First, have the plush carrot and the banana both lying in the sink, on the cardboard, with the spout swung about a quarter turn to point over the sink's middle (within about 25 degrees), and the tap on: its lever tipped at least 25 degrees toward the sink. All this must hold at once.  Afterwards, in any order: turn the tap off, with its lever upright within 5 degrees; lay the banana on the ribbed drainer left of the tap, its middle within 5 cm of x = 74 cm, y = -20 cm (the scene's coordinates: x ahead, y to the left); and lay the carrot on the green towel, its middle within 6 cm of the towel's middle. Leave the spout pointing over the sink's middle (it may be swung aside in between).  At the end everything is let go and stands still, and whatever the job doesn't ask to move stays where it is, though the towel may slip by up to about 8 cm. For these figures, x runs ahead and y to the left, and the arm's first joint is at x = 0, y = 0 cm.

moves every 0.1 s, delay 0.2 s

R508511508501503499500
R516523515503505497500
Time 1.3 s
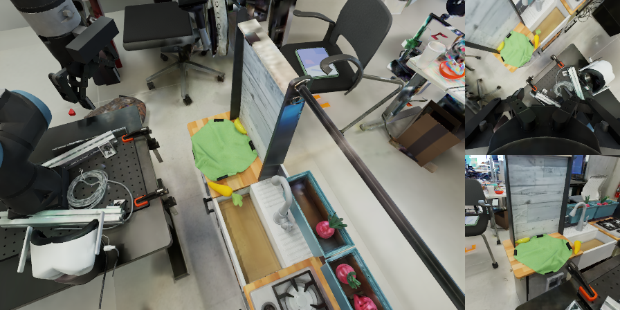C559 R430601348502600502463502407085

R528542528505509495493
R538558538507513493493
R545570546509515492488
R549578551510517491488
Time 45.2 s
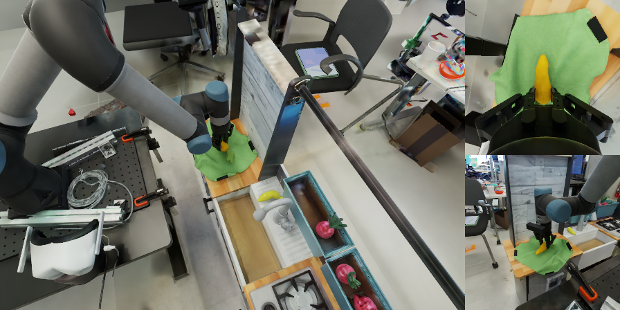C559 R493717389503599490567506574030

R499500502500499500516
R498500502
R498500502
hold
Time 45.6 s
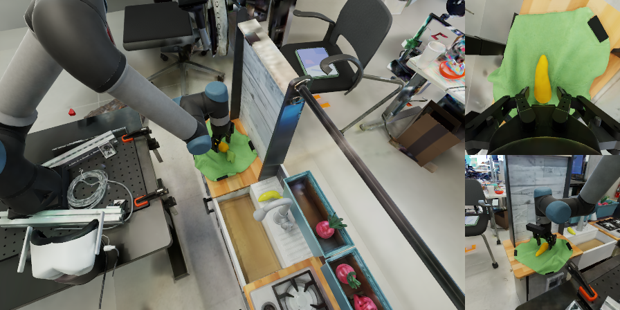C559 R493718389503599490567505574062

hold
hold
hold
R501485499
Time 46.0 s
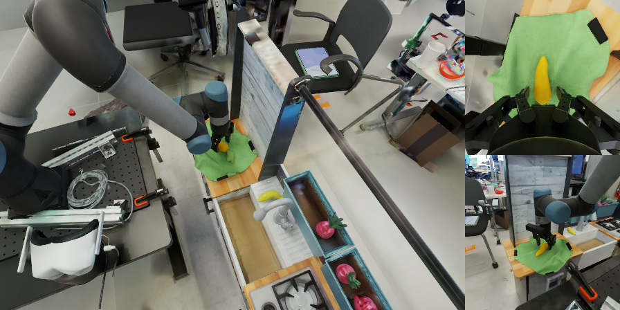C559 R492718389503599490567506574062

R501470499
R498445497500500500504
R494425495
R485413489500501499516
R476406484500501499516
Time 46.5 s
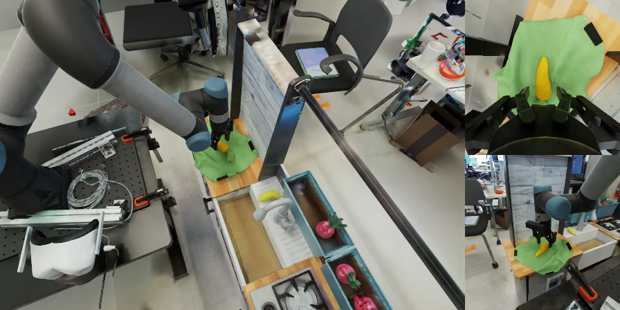C559 R492712389502599490567506574062

R473414481500501499521
R471423480500501499519
R479445484500500499512
R486464488500500499507
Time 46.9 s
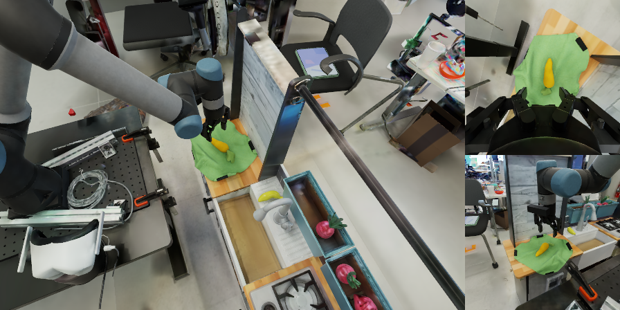C559 R487692387503599490567506574075

R493479492
R497489495
R500494496
R501496497
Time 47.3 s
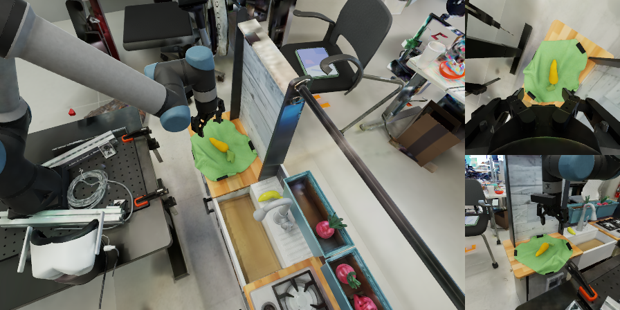C559 R482682384503599490567506574085

R501497497
R501498498
hold
hold
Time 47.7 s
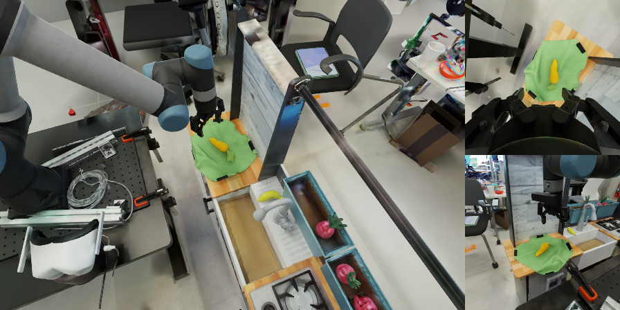C559 R482681383503599490567506574085

hold
hold
hold
hold
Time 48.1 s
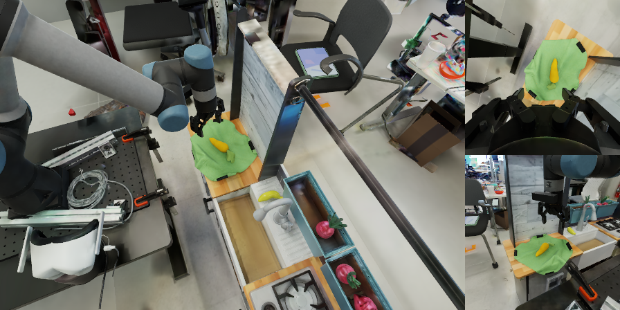C559 R482680383503599490567505574085

hold
hold
hold
hold
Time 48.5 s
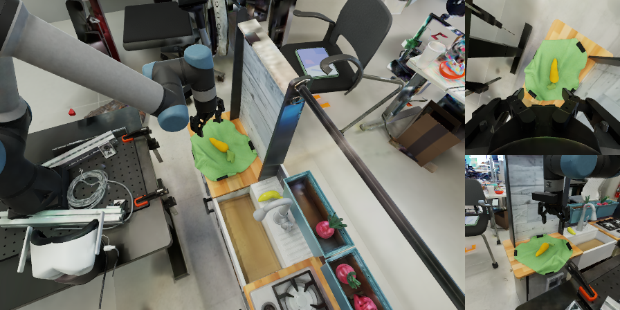C559 R482680383503599490567505574085

hold
hold
hold
hold
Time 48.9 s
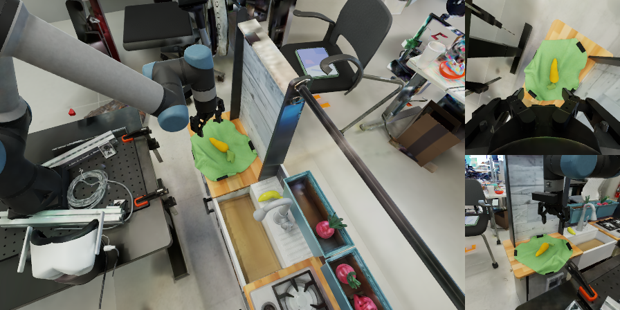C559 R482680383504599490567505574085

hold
hold
hold
hold
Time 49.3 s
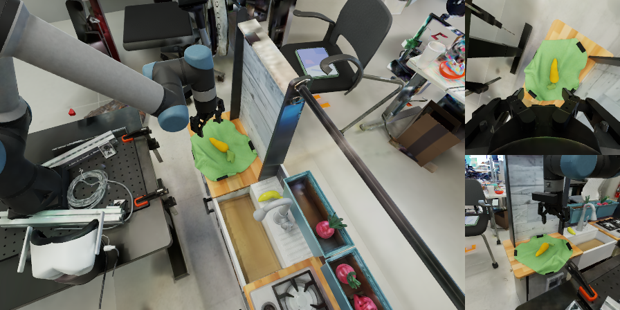C559 R482680383503599490567505574085

done
